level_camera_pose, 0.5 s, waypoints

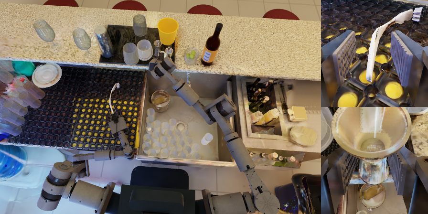R 16 901 671, 9 68 73, 99 0 -12, 32. L -307 1180 484, -42 29 86, 90 -1 44, 35. Camera 1602, 1 92 39, 100 -1 0
R504725418509568573599500488032 L423795371458529586590499544035

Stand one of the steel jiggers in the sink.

R504722416509567574599501488025 L423795371458529586590501543036
